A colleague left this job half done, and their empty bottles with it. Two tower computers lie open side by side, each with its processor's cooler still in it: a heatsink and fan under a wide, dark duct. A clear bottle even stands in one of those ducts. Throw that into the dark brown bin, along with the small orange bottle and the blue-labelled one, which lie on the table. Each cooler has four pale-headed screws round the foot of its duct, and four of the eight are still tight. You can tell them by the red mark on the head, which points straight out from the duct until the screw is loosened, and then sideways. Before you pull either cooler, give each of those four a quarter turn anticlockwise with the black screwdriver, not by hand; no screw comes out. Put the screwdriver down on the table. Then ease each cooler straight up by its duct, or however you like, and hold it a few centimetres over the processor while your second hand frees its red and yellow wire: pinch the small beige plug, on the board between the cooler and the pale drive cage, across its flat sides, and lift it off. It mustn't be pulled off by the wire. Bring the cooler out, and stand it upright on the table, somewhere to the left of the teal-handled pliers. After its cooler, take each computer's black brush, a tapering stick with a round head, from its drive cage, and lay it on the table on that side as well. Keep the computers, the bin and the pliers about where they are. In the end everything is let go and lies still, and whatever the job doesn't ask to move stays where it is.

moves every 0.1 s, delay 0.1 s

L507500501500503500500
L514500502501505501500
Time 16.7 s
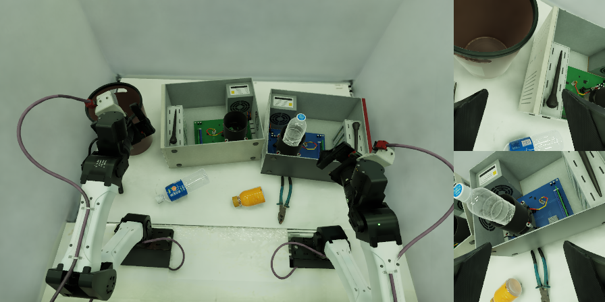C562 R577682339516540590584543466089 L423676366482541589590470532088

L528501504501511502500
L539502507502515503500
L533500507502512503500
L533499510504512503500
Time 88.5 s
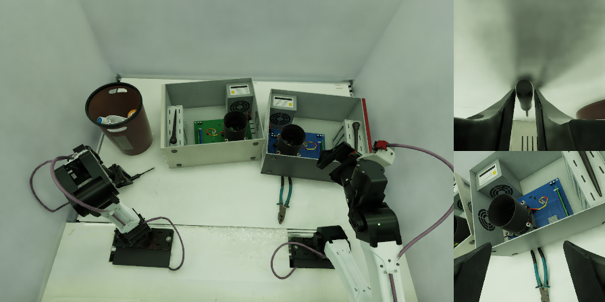C562 R577682339516540590584543466088 L400750347511599508446499584022

L501500500500500500478
L501500499500500500483
L500500499500500500483
L500500499500500500483
L501496499
L501493499
L501487499
L500482499
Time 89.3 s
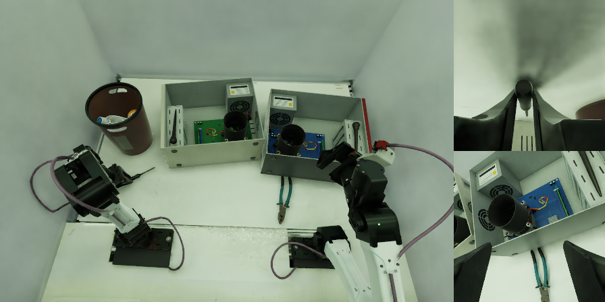C562 R577682339516540590584543466088 L400750347512599508446499584017

L500479500
L497477502
L496479505
L495483505
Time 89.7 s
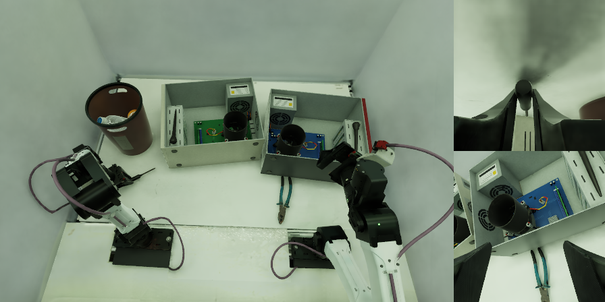C562 R577682339516540590584543466088 L401747345513599507446501584017

L496486505
L496488505
L495488506
L495488506
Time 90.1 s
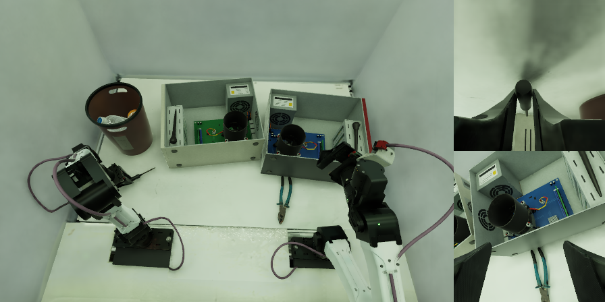C562 R577682339516540590584543466088 L401746345513599506446502584017

L495489505
L497493503
L499497500
hold
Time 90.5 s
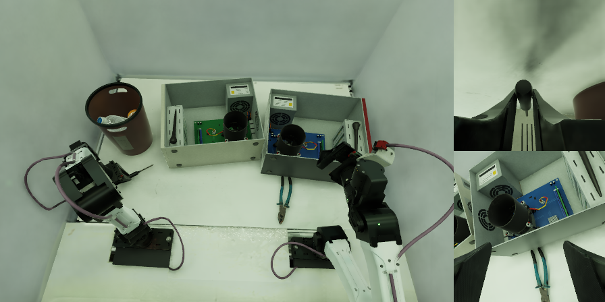C562 R577682339516540590584543466088 L400743347511599509446499584017

hold
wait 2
L500493503502500500490
L501484504504500500490
L503464508510501500490
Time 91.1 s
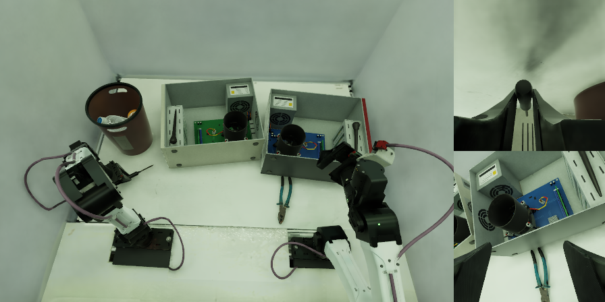C562 R577682339516540590584543466088 L400743347512599509446499584017

L506447511516502500490
L511434512521504500490
L515429510524506499490
L519433507523509498490
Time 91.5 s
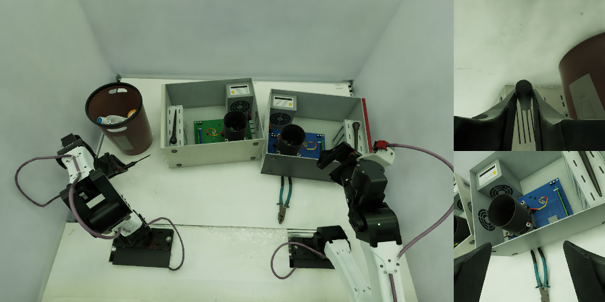C562 R577682339516540590584543466088 L401727351508596525447483583017

L522437506523511498490
L523445506522514498490
L523449507522516500490
L520455510522519501490
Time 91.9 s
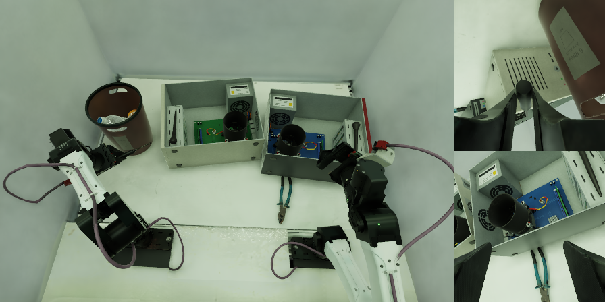C562 R577682339516540590584543466088 L406707353510589545455464581017

L518459512522521503490
L516465515522522505490
L515469516522523506490
L515472517522524507490
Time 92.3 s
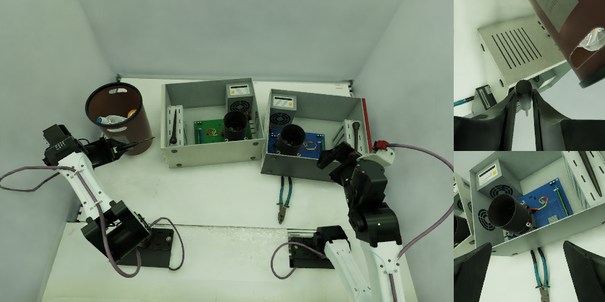C562 R577682339516540590584543466088 L411696355517580558469449580017

L514473519523525509490
L515475520524526510490
L515478521524526510490
L516481520524526510490
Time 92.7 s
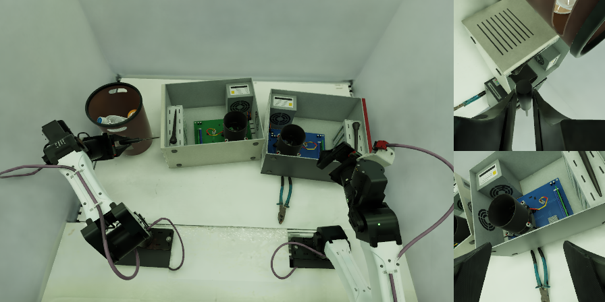C562 R577682339516540590584543466088 L415690358526571566487435575017

L516483519525526509490
L518484518525526509490
L518485517526526509490
L520488516525526509490
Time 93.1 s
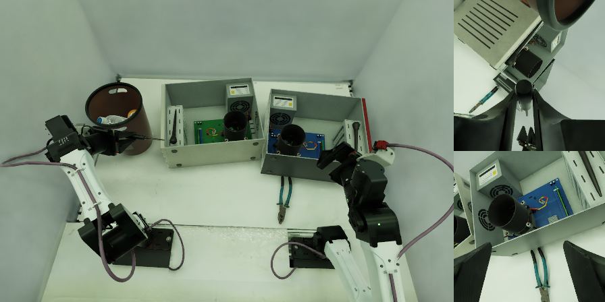C562 R577682339516540590584543466088 L421686362536561571507423563017

L520490515525525509490
L521492514525525508490
L521494513525525508490
L521496513524525507490
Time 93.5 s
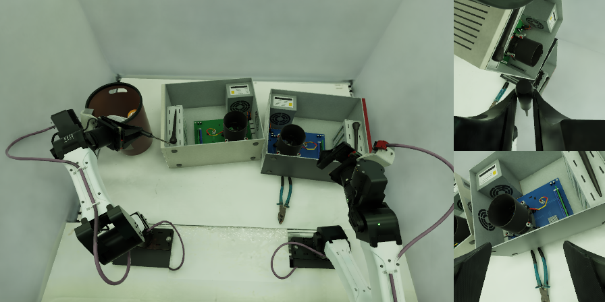C562 R577682339516540590584543466088 L427682365547550572525414544017

L521498514524525507490
L521498514524525507490
L521498514525525507490
L521498514525524507490
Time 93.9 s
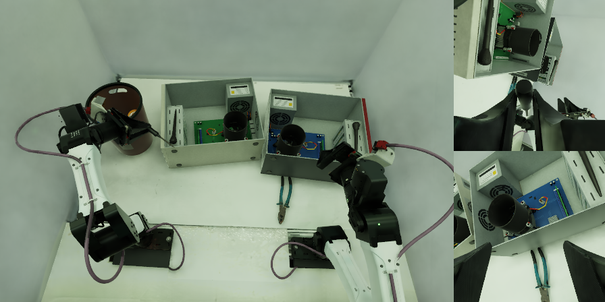C562 R577682339516540590584543466088 L433680368559541569538410521017

L521497514526524507490
L521497514526524507490
L521496514527524507490
L522495514527523507490
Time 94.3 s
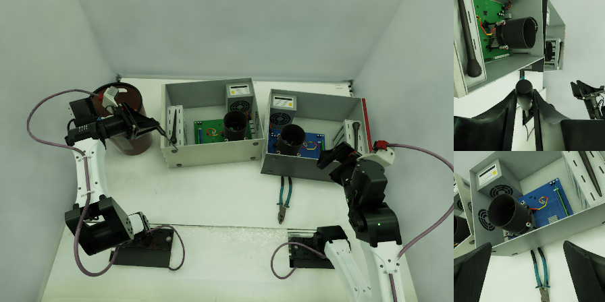C562 R577682339516540590584543466088 L440680371571534562545411497017

L522491515529523507490
L523488514530523506490
L523487514531523506490
L524489513531523505490
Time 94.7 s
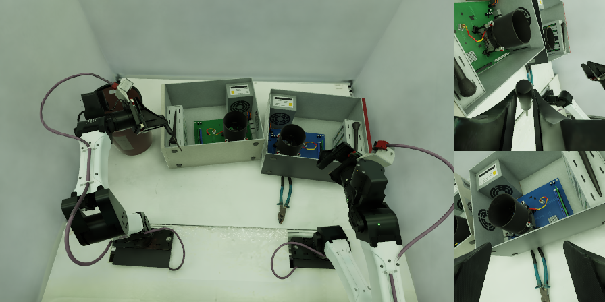C562 R577682339516540590584543466088 L447679373580528552547416472017

L525490512531523505490
L526490512531523504490
L527489511531522504490
L528489510531522503490
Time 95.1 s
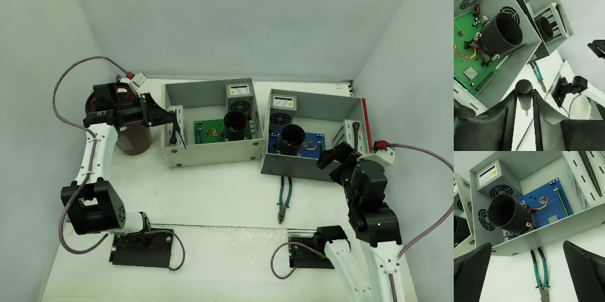C562 R577682339516540590584543466088 L455677376589522541543428446017

L529489509531522502490
L530489509531522501490
L531490509530521501490
L532491508530521500490
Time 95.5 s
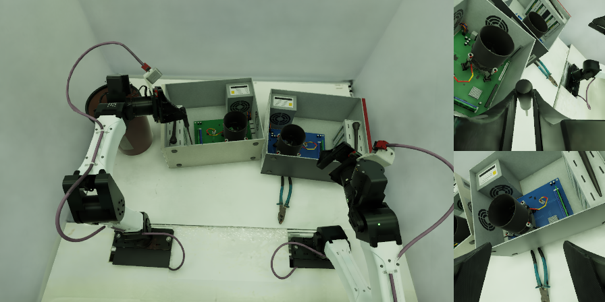C562 R577682339516540590584543466088 L465674377595518527533444424017

L533491506530521500490
L534493505530521499490
L535495504529520499490
L536498502528520498490
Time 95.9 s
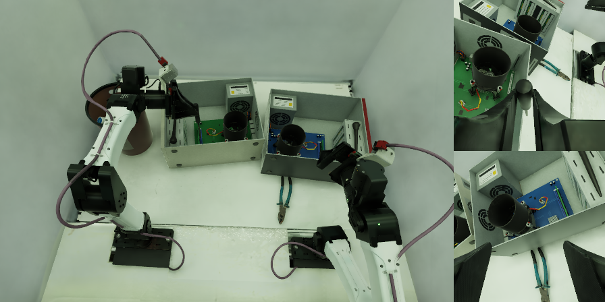C562 R577682339516540590584543466088 L475671378598515513518466408017

L537500502527519498490
L537504501527519497490
L537507501526518497490
L532517502522516496490
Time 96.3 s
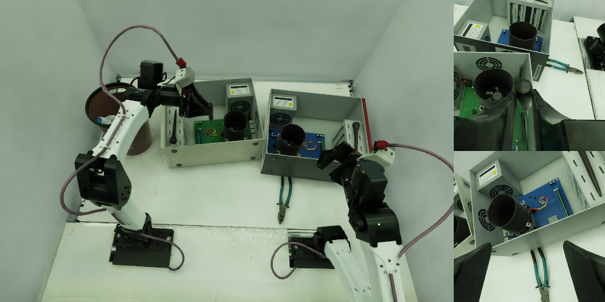C562 R577682339516540590584543466088 L486671378599514500501488401017

L527525503519513496490
L518533506514509496490
L513538508510507496490
L509536508506505497490
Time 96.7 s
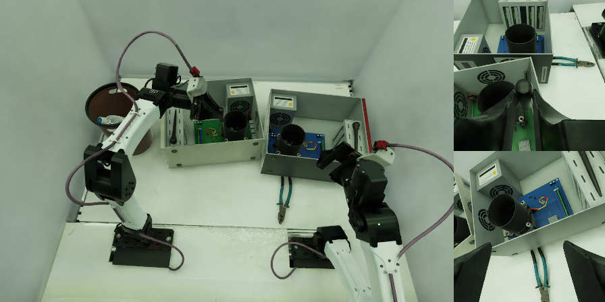C562 R577682339516540590584543466088 L494676378599514492491503400017

L508533508505504497490
L507528505505504497490
L507525504505504497490
L506523504504504497490
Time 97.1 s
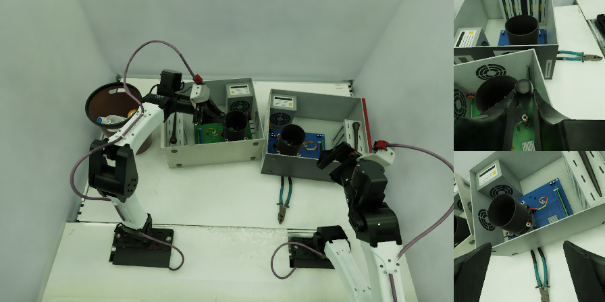C562 R577682339516540590584543466088 L495684380599515491490505401017

L506522503503503497490
L505520501502503497490
L505518500502503497490
L505517500501503498490
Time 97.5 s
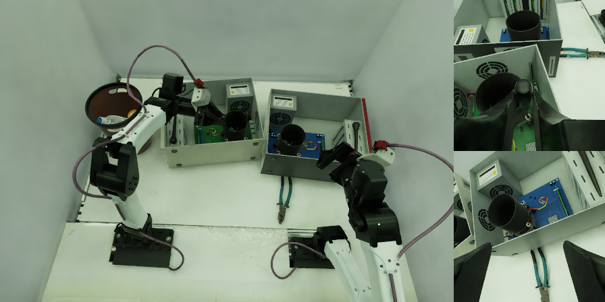C562 R577682339516540590584543466088 L495687381599514491490508401017

L505519500500503498490
L504520499499503498490
L503518499499503498490
L503515498499503498490
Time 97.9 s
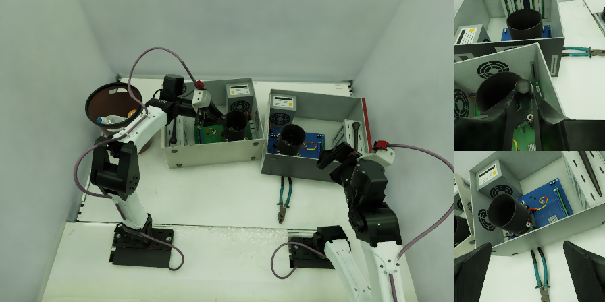C562 R577682339516540590584543466088 L496689381599514491490509401017

L503512499499503498490
L503512498499503498490
L503512498499503498490
L503511497499503499490
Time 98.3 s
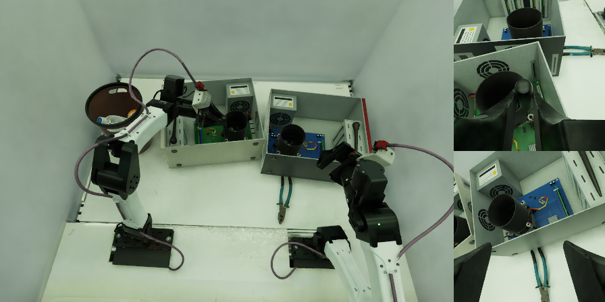C562 R577682339516540590584543466088 L496691381599514491489509401017

L502506497
L502500498
L501498498
L500498499
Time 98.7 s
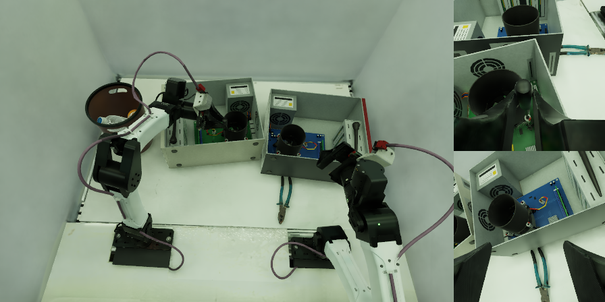C562 R577682339516540590584543466088 L497693381599513488487507401017

hold
hold
L499502500
L498505500
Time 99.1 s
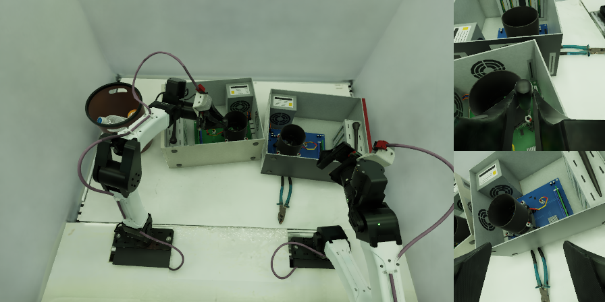C562 R577682339516540590584543466088 L497693381598512488487509401017

L498506500
L498508500
L498510500
L498509500
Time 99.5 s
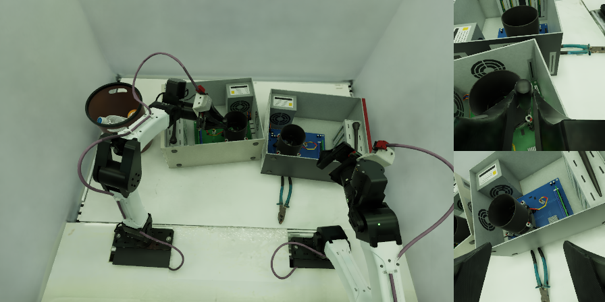C562 R577682339516540590584543466088 L497694380598512488486509401017

L499507501
L499505502
L499504502
L499504502
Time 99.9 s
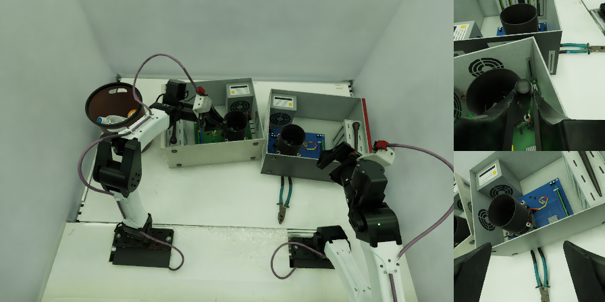C562 R577682339516540590584543466088 L496695380598513488486509401017

L499504502
L499504502
L499503501
hold
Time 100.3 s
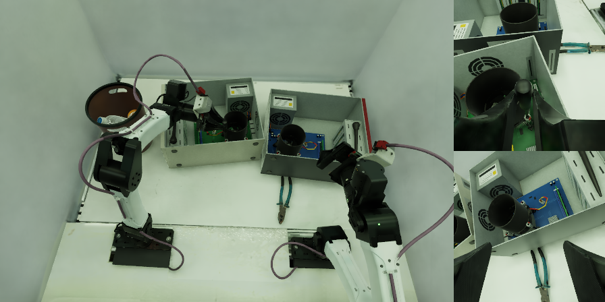C562 R577682339516540590584543466088 L497696380598513488486509401017

hold
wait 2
L499502500
L499505500
L499507500
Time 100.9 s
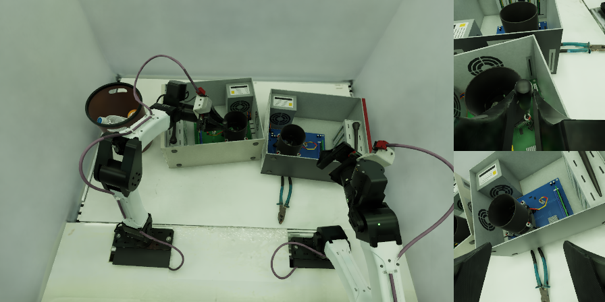C562 R577682339516540590584543466088 L497696380598513488486509401017

L500507500
L500506500
L500505500
L500506501500500500490
